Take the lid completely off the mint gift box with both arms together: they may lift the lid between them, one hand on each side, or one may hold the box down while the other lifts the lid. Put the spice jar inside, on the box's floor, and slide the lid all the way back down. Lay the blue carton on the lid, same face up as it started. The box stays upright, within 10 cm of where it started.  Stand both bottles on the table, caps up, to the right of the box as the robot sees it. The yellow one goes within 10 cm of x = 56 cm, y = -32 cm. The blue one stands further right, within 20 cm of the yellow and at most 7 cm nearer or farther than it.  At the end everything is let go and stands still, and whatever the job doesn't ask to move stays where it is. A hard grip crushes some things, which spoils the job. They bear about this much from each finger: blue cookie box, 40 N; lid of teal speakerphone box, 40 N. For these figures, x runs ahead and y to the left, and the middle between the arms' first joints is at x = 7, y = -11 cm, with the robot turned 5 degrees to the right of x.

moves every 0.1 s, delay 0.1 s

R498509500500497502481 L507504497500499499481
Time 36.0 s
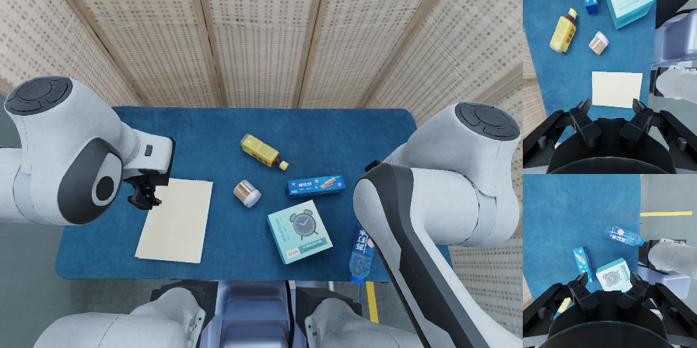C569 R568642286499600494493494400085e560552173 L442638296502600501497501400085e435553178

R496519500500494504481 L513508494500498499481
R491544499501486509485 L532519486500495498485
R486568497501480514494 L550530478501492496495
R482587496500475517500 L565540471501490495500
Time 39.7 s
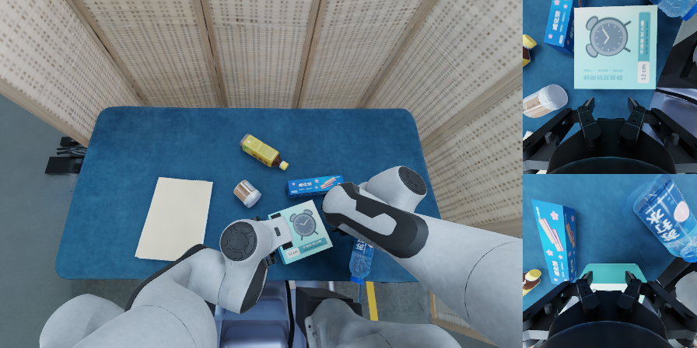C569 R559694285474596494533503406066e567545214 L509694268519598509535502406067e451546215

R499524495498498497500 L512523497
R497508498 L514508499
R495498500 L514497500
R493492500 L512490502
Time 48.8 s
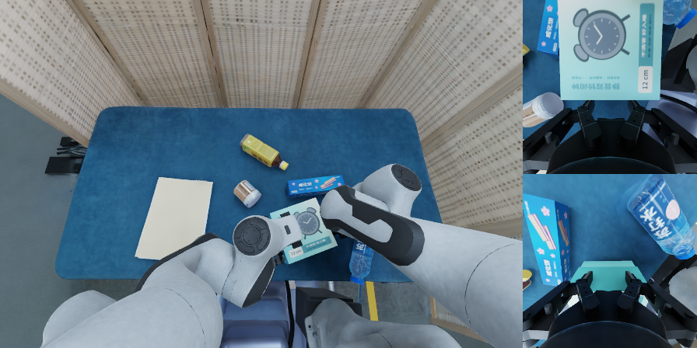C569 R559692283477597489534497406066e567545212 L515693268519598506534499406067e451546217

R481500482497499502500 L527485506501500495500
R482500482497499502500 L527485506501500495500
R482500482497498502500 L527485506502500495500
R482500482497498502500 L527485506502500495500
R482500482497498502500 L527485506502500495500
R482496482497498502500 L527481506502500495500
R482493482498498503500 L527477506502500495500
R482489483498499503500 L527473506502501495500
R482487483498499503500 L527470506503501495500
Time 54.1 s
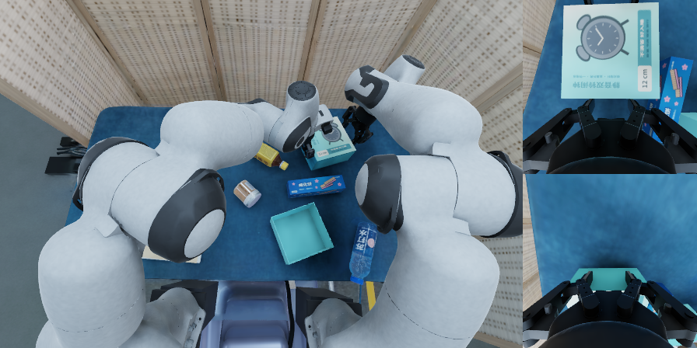C569 R588701368478597487532495406066e568582275 L544697353519598504533498406067e465578274

R471516505501498507500 L530515517504499495500
R470512504501498507500 L530509516504499495500
R470511503501499507500 L530505516504500495500
R470511502501499507500 L529503515505500495500
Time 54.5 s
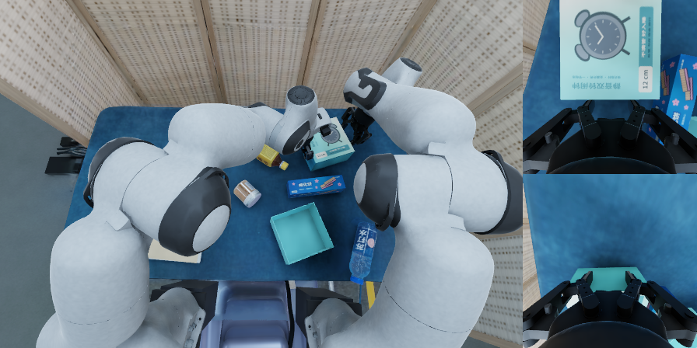C569 R588703369478597487533495406066e568584277 L545701354519598504533498406067e466580275

R470511502500498507500 L529503515504500495500
R470511502500498507500 L529503514504500495500
R470511502500498507500 L529503514504500495500
R469511501500498507500 L529503514504500495500
R469511501500498507500 L529503513504500495500
R476510502501498506500 L522504511504500496500
R482508503502499505500 L515505508504500497500
R490506504503499504500 L506506504503500498500
R499504505503499503500 L496508500503500499500
R504503505504499502500 L490508497502500500500
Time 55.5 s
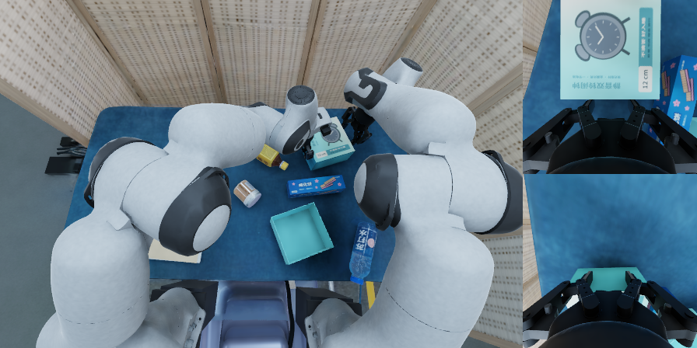C569 R588703369478597488532496406066e569585277 L545701355520598505533498406067e466580275

R508502506504499501500 L484508495501500501500
R508490507504499501500 L483494495
R507477507504499501500 L485479495
R516459505504499501500 L478461489501506502500
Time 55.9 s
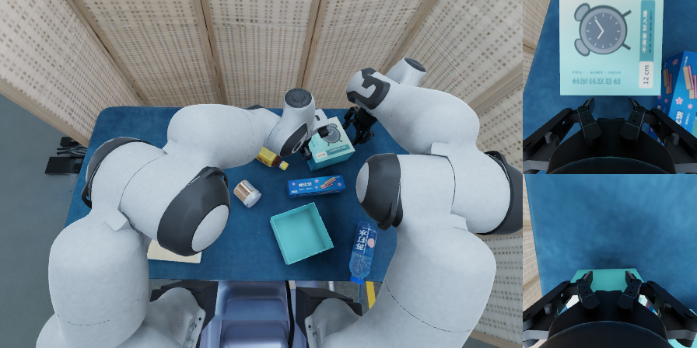C569 R590702369477597489532496405066e570584276 L543702354520598506534499406067e466579274

R525444501503498501500 L471448480501511503500
R548448492 L453456461500525506519
R567458484 L437468445500535508519
R573472480 L425482434500543509515
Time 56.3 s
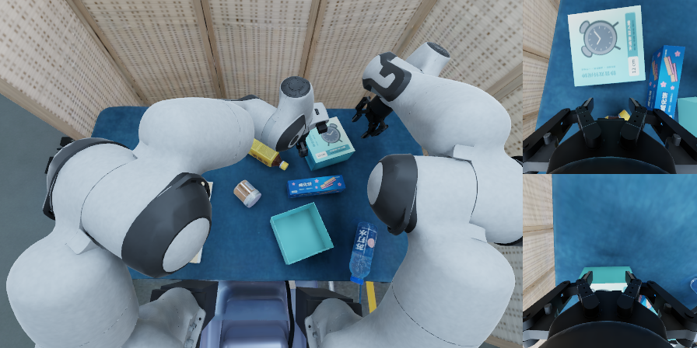C569 R599688370477597491531499405066e573580273 L536688351517598506520503402075e460570268

R571483480 L419491428500546510506
R552492486 L418494426500548510500
R534496493500497500500 L419492426501548510500
R514499500500497500500 L423492429501547509500
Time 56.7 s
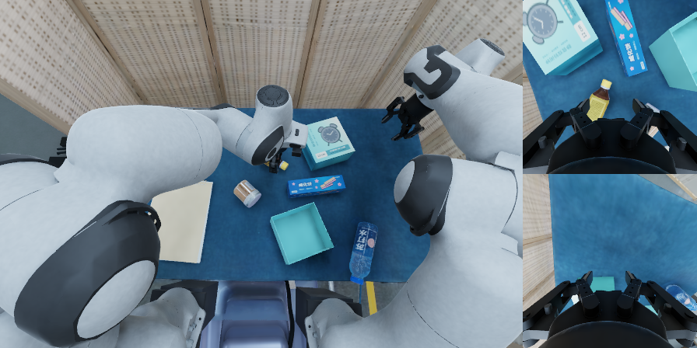C569 R620681363476597492530499405066e580577270 L515685334509600501474503403085e451557255

R503502504500496499500 L426491432501545508500
R499504506501496499500 L444506447501534505500
R499505505501496499500 L460520461501524503500
R500506505501497499500 L479527477501513501500
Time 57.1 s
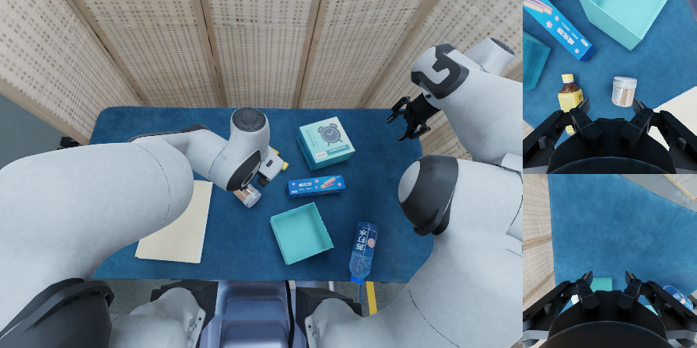C569 R622680362476597492530499405066e582577269 L496685317500600499437499422085e447549240

R501506504500497499500 L492530488500508499500
R501505504 L498522497500505499500
R502504504 L501515502500503498500
R502503503 L501510504
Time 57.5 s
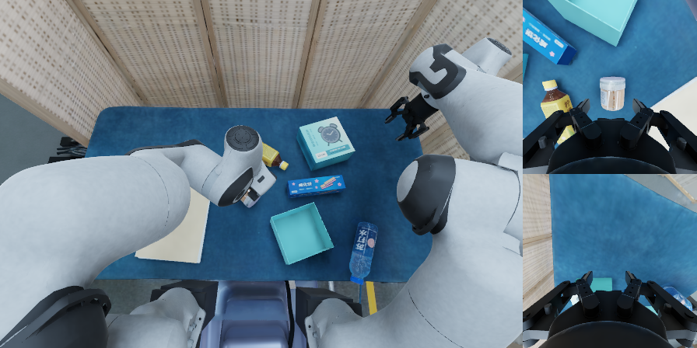C569 R622680363476597491532500405066e581578270 L492691311498600500431499428085e447549239

R502501501 L500507505
L500506505
L500506504
L500506504
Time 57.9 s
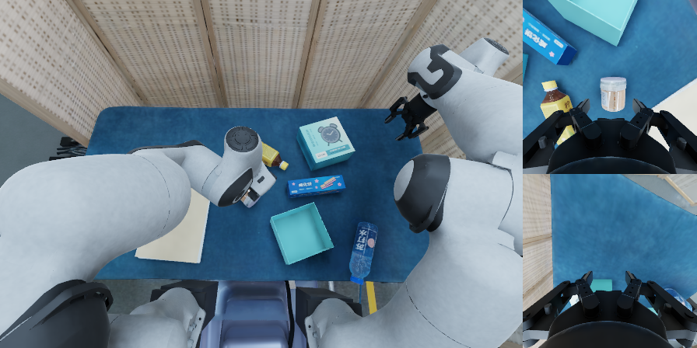C569 R623681364477597491533499406066e581579271 L492691312499600500431499428085e447549240

L500505503
L500503502
L501501501
L502499501
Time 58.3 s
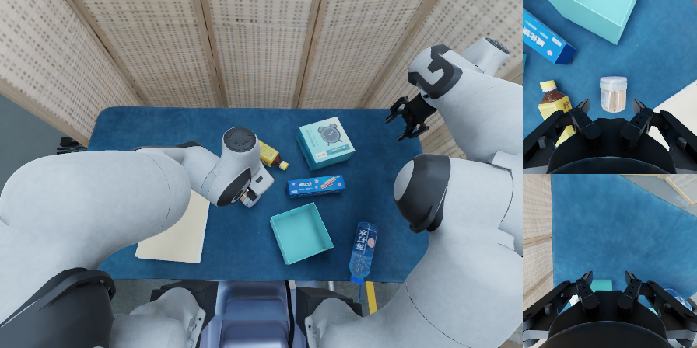C569 R623681364477597491533499406066e581579271 L491693312500600500430500428085e447550242

L502498501
L502498501
L502498501
hold
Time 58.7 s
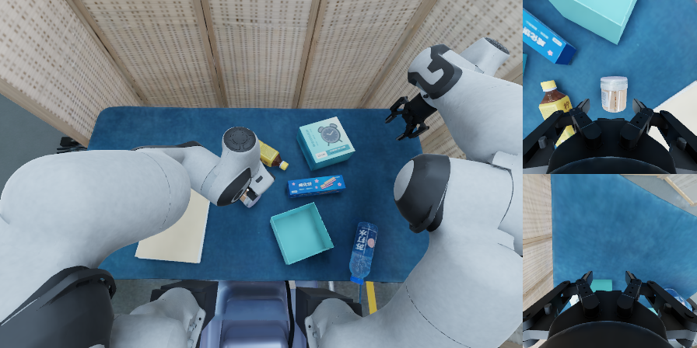C569 R623681364477597491533499406066e581579271 L492693313500600500430500429085e447550242

hold
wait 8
L498506496
L496513493500498500500
L496523492
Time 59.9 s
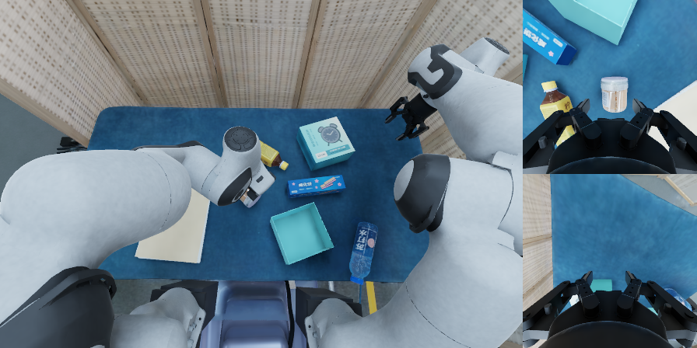C569 R623681363477597491533499406066e581579271 L492693313500600500430500429085e447550243

L496532492
L498539494
L500542496
L501538498
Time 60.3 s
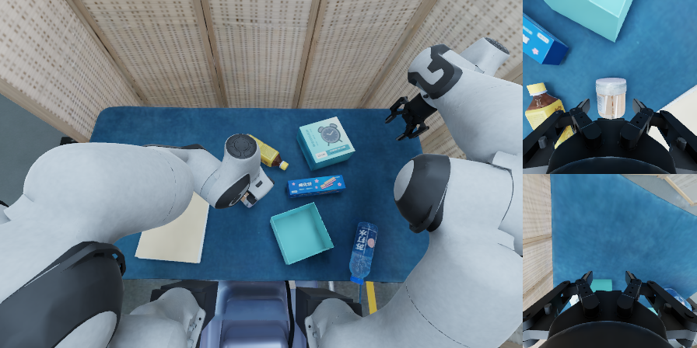C569 R623681363477597491533499406066e581579271 L491700311498600499430498429085e447552248

L502533499
L503521501
L504511504
L504504505502499498460
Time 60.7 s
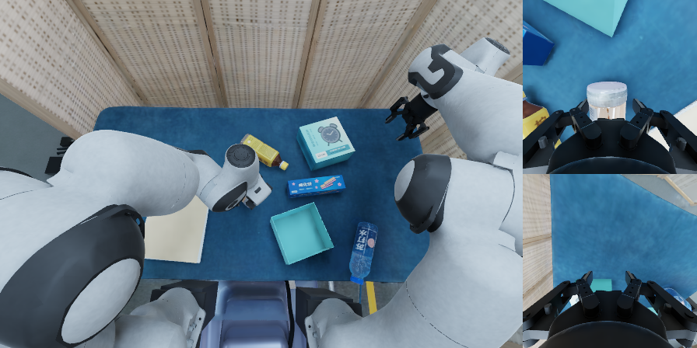C569 R623681363477597491533499406066e581579271 L490709309499600498430498429085e448556255

L503501505502499499460
L503500505502499499460
L502501503502499499460
L502501503502499499460
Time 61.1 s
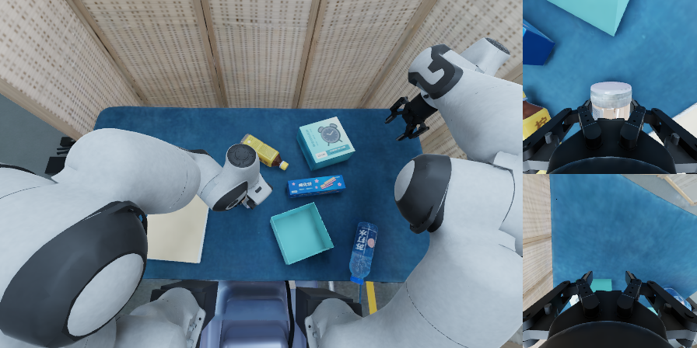C569 R623681363477597491533499406066e581579270 L491710310499600499430498429067e448557256

L501501502501499499460
L501501500500499499460
hold
hold
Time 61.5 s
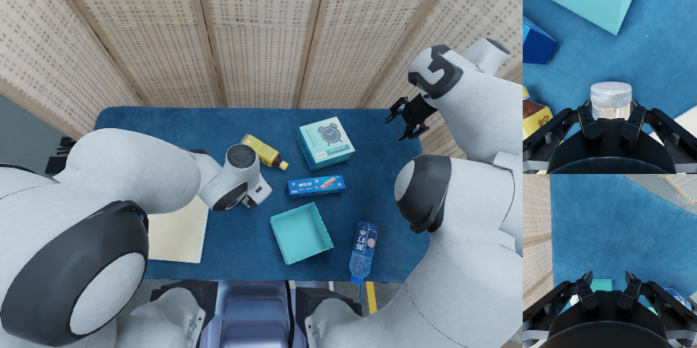C569 R622681363477597491533499406066e581579270 L491710311500600500431500428067e448557256

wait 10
L500491499
L500482499
L502460497
L503438495501500501490
L516430483502497503490
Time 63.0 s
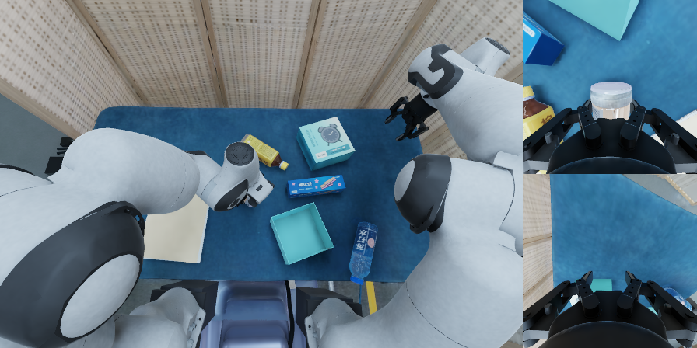C569 R622681363477597491533499406066e581579270 L493707310503600498433501426067e448556254

L527429470503494504490
L539438455502491505490
L546448445502488505490
L550455442502486505490
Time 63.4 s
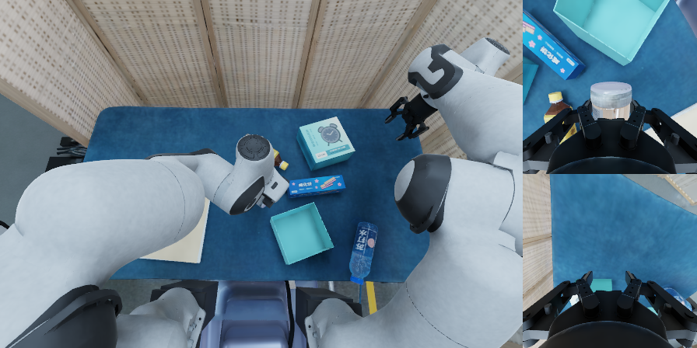C569 R622681363477597491533499406066e581579270 L505691304504600498439501421067e449549239

L551459443502485504490
L550462446502485504490
L550464450502486503490
L545477458502489503490
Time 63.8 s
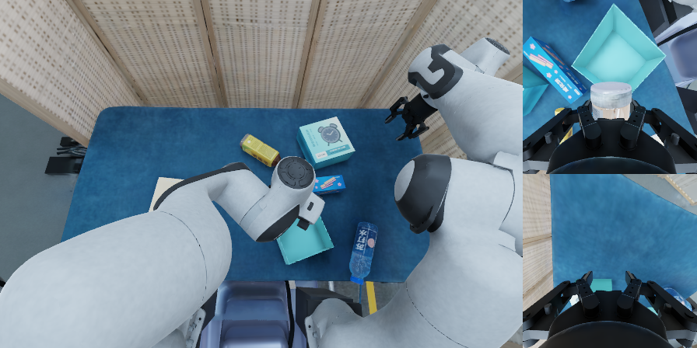C569 R622681363477597491533499406066e581579270 L523682287502600499451500413067e452547227

L541490464501492503490
L528500474501495503490
L519506483500498503490
L510505493
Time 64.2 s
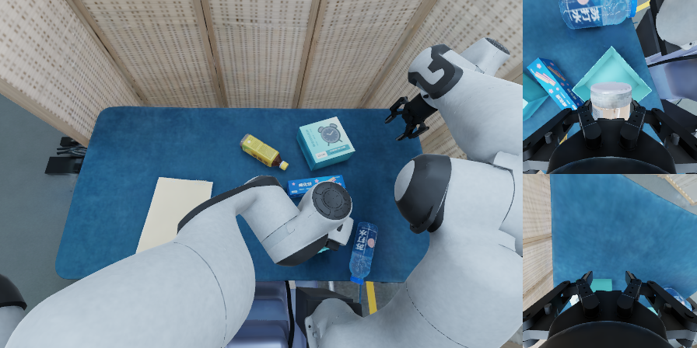C569 R622681363477597491533499406066e581579270 L535680275502600500459500409067e454547224

L505502500
L503498503
L502495505503501502490
L501494505503501502490
